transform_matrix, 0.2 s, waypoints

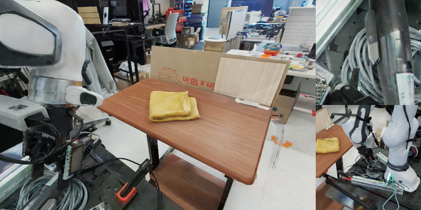R 176 -7 38, -48 -15 -86, -32 95 1, 78. Camera 196 -318 332, 61 58 -54, 65 -75 -7
matrix: -0.815 -0.324 -0.480 0.176 -0.287 0.946 -0.151 -0.007 0.503 0.014 -0.864 0.038; gripper: 0.078

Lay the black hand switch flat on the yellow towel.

matrix: -0.816 -0.330 -0.475 0.167 -0.286 0.944 -0.165 -0.014 0.503 0.001 -0.864 0.028; gripper: 0.077
